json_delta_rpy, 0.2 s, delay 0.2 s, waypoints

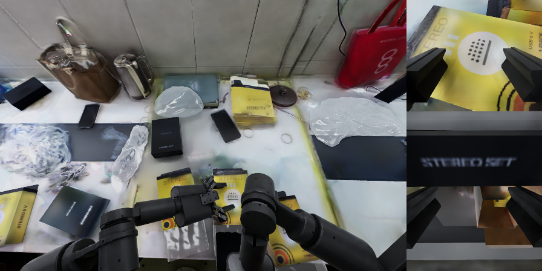R 102 -196 50, -58 -3 -82, 5 -100 1, 69. L 371 -162 69, 24 -70 -67, -95 -32 0, 59. Camera 288 -99 635, 49 4 -87, 4 -100 -3

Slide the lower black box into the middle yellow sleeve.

{"right": {"position": {"x": 4.8, "y": 0.5, "z": -5.2}, "rotation": {"roll": 0.4, "pitch": -0.3, "yaw": 0.4}, "grip": 0.91}, "left": {"position": {"x": 0.0, "y": -0.6, "z": -0.1}, "rotation": {"roll": 0.4, "pitch": 0.2, "yaw": -0.8}}}
